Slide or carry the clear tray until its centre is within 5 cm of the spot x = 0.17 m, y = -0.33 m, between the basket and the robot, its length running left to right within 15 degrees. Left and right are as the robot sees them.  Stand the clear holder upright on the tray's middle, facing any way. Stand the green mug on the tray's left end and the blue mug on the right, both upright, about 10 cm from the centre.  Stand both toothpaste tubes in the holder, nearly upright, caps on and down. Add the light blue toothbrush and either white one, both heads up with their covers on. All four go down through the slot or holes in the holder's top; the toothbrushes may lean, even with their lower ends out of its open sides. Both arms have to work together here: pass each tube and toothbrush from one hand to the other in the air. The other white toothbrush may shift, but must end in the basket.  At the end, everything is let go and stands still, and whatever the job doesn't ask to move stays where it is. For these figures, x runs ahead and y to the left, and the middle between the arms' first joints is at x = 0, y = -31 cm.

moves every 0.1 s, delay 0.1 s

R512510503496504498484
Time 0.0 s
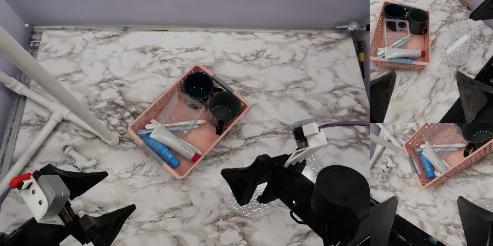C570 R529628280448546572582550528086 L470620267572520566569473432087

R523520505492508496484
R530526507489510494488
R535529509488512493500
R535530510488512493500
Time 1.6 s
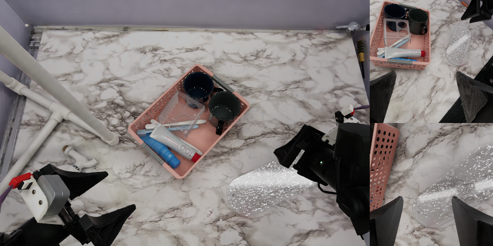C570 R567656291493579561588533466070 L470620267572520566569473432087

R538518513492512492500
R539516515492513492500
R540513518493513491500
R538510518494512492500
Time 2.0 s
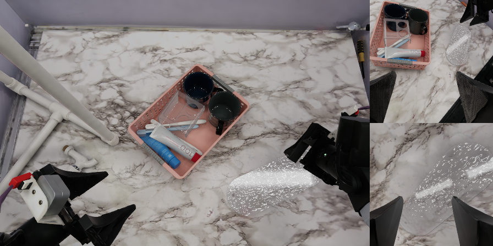C570 R578666292504587549584524451070 L470620267572520566569473432087

R540513518494513492500
R541514518493513492500
R539513518494513492500
R537512519494512492500
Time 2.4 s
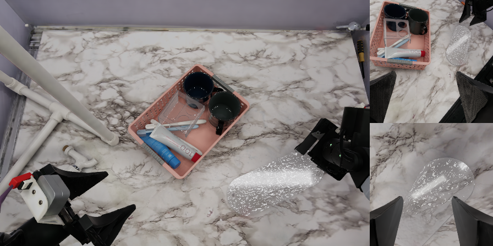C570 R588673295514591538579513439070 L470620267572520566569473432087

R533510518496511493500
R530508518497511494500
R527507515498510494500
R521502513500508495500
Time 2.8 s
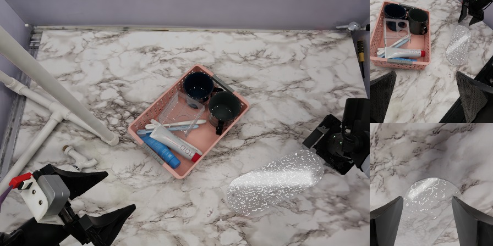C570 R596679297521593529573504432070 L470620267572520566569473432087

R516501511501506496500
R513501510502505496500
R512502510502504497500
R511503510502504497500
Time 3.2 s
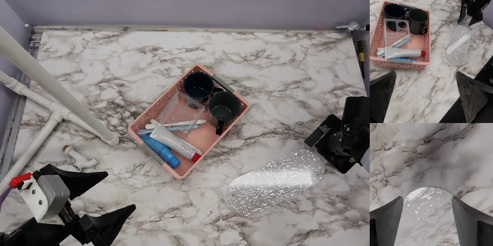C570 R598682298524594526571501430070 L470620267572520566569473432087

R510504508502504497500
R510505508501504497500
R510506507501504497500
R509505505500504498500
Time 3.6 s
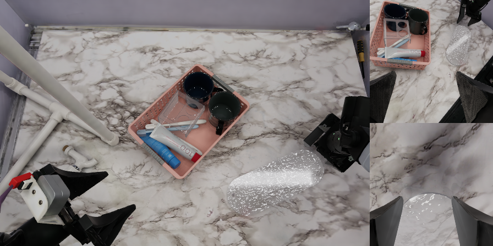C570 R599684299524593526571501429070 L470620267572520566569473432087

R508502504501503498500
R508499503501503498500
R508498503501503498500
R507498502501503498500
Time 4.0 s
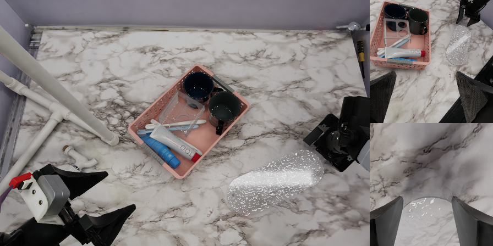C570 R600685300525593526570501429070 L470620267572520566569473432087

R507498502501503498500
R506498502501502498500
R505498502
R503499502
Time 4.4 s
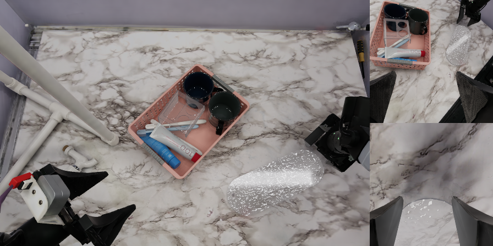C570 R601685300526593525569501428070 L470620267572520566569473432087

R501499502
R500499502
R500499502
hold
R500499502
R500499502
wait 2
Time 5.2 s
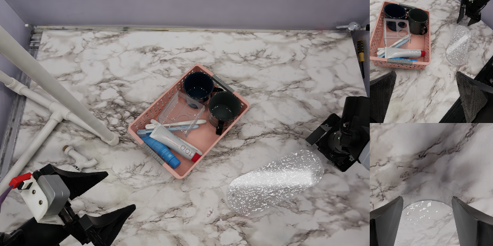C570 R602685300527593526569500427070 L470620267572520566569473432087

hold
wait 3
R499505500
R499509500501501500500
R497509497
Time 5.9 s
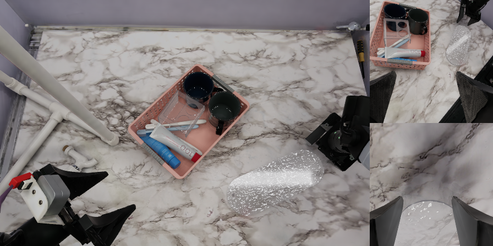C570 R602685301527593526569500427070 L470620267572520566569473432087

R495508493500501500500
R491508486
R489507482497501500500
R489504477498504500500
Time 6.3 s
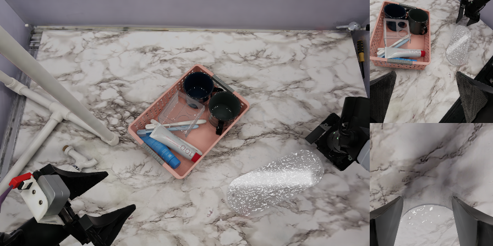C570 R602686301527592527568501426070 L470620267572520566569473432087

R489501475499506500500
R487501468499507501500
R488501466498508501500
R489501466498508501500
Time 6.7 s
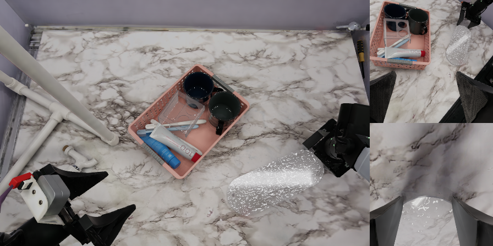C570 R600687296529592526564501423070 L470620267572520566569473432087

R489502466497508501500
R488502465497508501500
R487502463497508501500
R486503462496508501500
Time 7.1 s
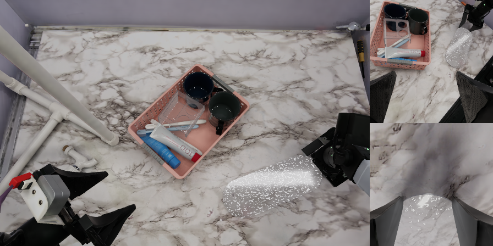C570 R598686291531592525557503418070 L470620267572520566569473432087

R486503461496508501500
R486503462496508500500
R486503461495508500500
R486504461495508500500
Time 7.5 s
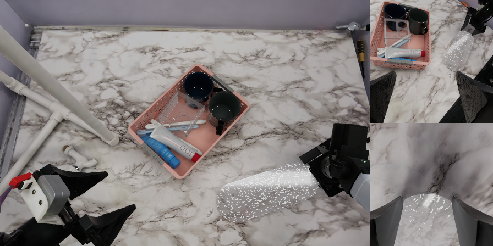C570 R594686284532592523551504414070 L470620267572520566569473432087

R487504461495509501500
R487504460495509501500
R487505460494509501500
R486505461495509500500
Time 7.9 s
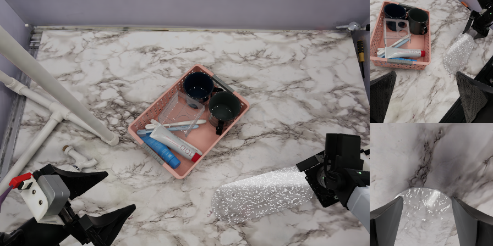C570 R591686278533592520545504411070 L470620267572520566569473432087

R486505462495509500500
R486505462495509500500
R487504464495509500500
R486504467496508499500
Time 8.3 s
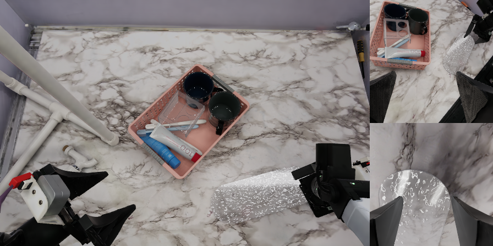C570 R586686272533593518538504408070 L470620267572520566569473432087

R487505470495506499500
R489506472495505498500
R493506475495504498500
R494506476495503498500
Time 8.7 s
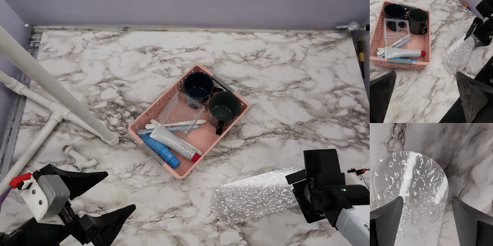C570 R581685269534593517534505406070 L470620267572520566569473432087

R495505477495502498500
R495504478495501498500
R495505478495501498500
R498505479495501498500
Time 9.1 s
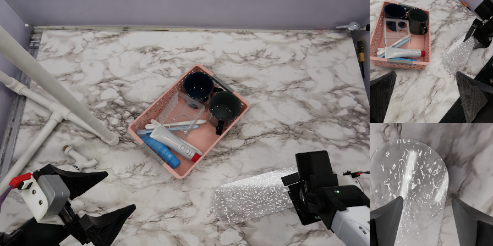C570 R578686268533593516533505406070 L470620267572520566569473432087

R501505480496501497500
R504504481495501497500
R504504481495500497500
R504504481495500497500
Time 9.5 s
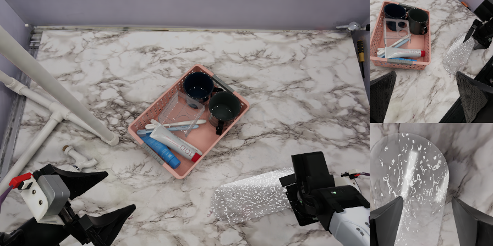C570 R577686267533593516533505406070 L470620267572520566569473432087

R504504482495500497500
R504504484496500498500
R503503488497500498500
R502503491497500499500
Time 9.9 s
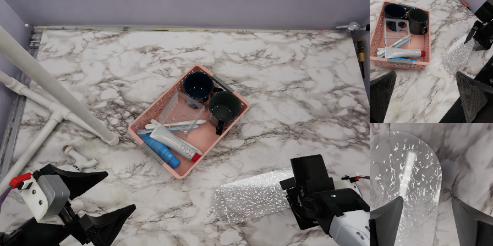C570 R577686265535593515532503405070 L470620267572520566569473432087

R502503493497500499500
R501503495497499500500
R501503495497499500500
R501503495497499500500
R501503495
R500503495
R500503495
R500503495
R500503495
R500503495
R500503495
R500503495
R503497493496497499500
R506492491494495499500
R511482501495491499500
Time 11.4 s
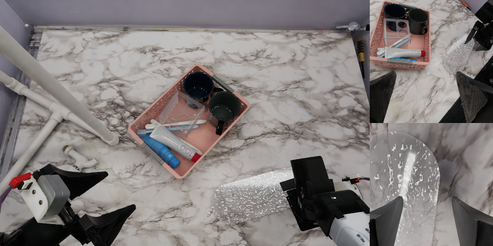C570 R578686264535592515533503406070 L470620267572520566569473433087

R515472513497489500500
R519472531501487501500
R518474551507486502500
R518479562510484503500
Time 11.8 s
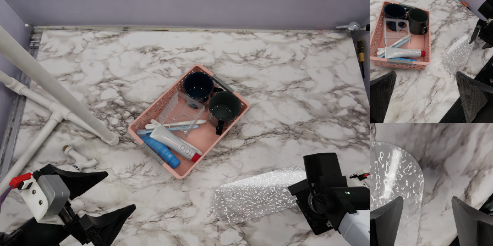C570 R584682262536593507540491409070 L470620267572520566569473433087

R513483559512486503500
R512485562515488503500
R512487561516490503500
R513488561516492503500
